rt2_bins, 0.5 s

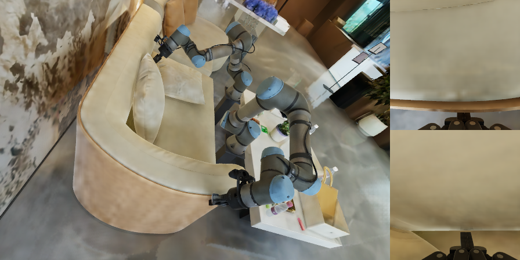R 752 139 587, 39 41 -83, 5 -90 -42, 0. L 297 897 647, 25 -14 -96, -96 -20 -22, 0. Camera 666 1246 1328, -25 -69 -68, -89 -10 44

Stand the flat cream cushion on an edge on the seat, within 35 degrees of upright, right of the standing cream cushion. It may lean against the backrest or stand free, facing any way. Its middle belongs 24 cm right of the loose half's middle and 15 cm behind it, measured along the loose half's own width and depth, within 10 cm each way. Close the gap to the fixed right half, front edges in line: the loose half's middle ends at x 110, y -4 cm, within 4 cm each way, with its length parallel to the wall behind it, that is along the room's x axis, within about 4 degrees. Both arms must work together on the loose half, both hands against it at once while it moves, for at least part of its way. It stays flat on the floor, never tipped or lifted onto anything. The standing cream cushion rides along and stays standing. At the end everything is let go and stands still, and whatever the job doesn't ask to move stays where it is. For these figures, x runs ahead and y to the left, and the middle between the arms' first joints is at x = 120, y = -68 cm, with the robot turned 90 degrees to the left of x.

0 130 126 128 128 128 128 255 131 126 128 128 128 128 255
